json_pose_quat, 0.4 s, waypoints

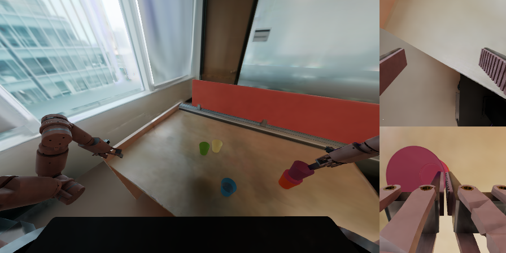R 352 -611 194, 22 13 -97, -2 -99 -14, 3. L 439 437 161, 29 -2 -96, 1 -100 2, 81. Base. Camera 56 2 675, 79 0 -61, 0 -100 0
{"right": {"position": [0.352, -0.611, 0.194], "rotation": [0.070, -0.992, 0.019, -0.107], "gripper": 0.003}, "left": {"position": [0.439, 0.437, 0.161], "rotation": [0.010, 0.989, 0.005, 0.149], "gripper": 0.081}, "base": [0.000, 0.000, 0.000]}

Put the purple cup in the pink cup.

{"right": {"position": [0.352, -0.611, 0.174], "rotation": [0.065, -0.992, 0.017, -0.109], "gripper": 0.000}}
